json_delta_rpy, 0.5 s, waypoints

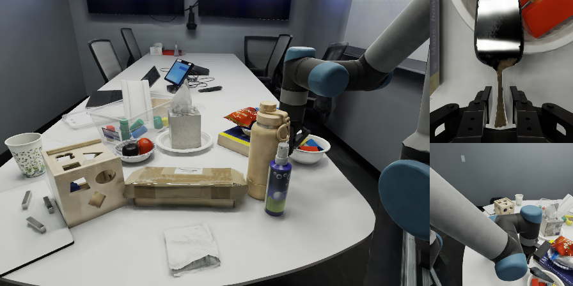R 419 -180 75, 1 -1 -100, -100 3 -1, 19. Camera 192 551 437, 51 -75 -43, -82 -57 2

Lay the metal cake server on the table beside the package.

{"arm": {"position": {"x": -0.2, "y": -0.1, "z": -18.5}, "rotation": {"roll": 0.0, "pitch": 0.5, "yaw": -0.8}}}
